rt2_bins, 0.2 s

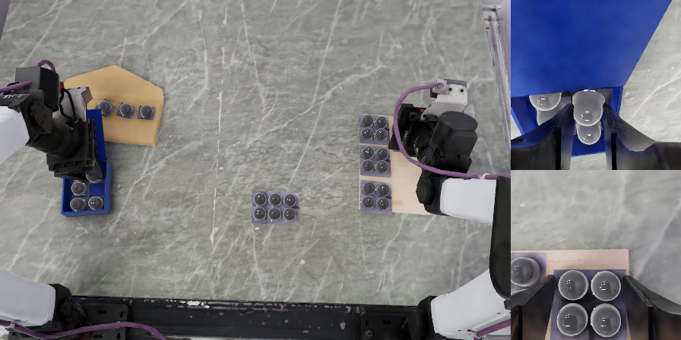R 400 -328 27, 86 -5 -51, -6 -100 0, 59. L 275 305 37, 14 -12 -98, 12 -98 14, 23. Camera 15 -10 833, 33 0 -94, 3 -100 1

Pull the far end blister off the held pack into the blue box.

0 126 130 142 129 129 130 54 130 129 128 128 128 128 206
